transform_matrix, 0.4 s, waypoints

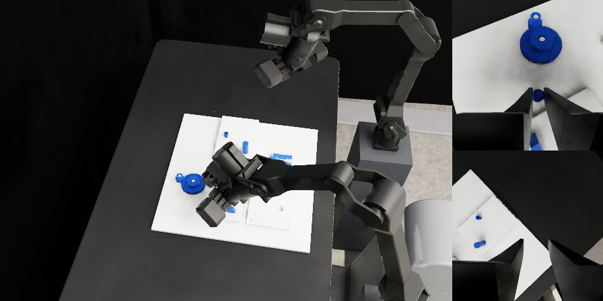R 301 -262 201, 22 -26 -94, -73 -69 2, 28. L 436 14 37, 52 -28 -81, -48 -88 0, 10. Camera 321 694 1096, 8 -61 -79, -99 -13 0
right matrix: 0.651 -0.726 0.222 0.301 -0.679 -0.688 -0.256 -0.262 0.339 0.016 -0.941 0.201; gripper: 0.028
left matrix: 0.709 -0.478 0.518 0.436 -0.387 -0.878 -0.280 0.014 0.589 -0.002 -0.808 0.037; gripper: 0.010

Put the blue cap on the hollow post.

right matrix: 0.652 -0.725 0.222 0.301 -0.679 -0.688 -0.256 -0.262 0.338 0.016 -0.941 0.201
left matrix: 0.709 -0.478 0.519 0.435 -0.387 -0.878 -0.280 0.014 0.590 -0.002 -0.808 0.037; gripper: 0.021
